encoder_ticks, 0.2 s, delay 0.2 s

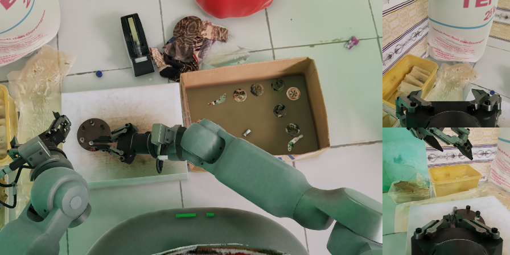R joints -33 80 -39 62 15 0 -28, 364 254 141, 8 89 -45, 100 -9 0, 8. L joints 82 -57 -16 -116 -60 13 -64, 385 369 230, 60 43 -67, 59 -81 0, 96. Camera 114 15 1253, 26 1 -97, 2 -100 0
1670,2958,1604,2749,2223,2047,1731,8,2986,1400,1871,730,1361,2197,1322,96

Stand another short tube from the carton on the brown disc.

1671,2968,1603,2723,2223,2064,1730,0,2986,1400,1871,730,1361,2197,1322,96
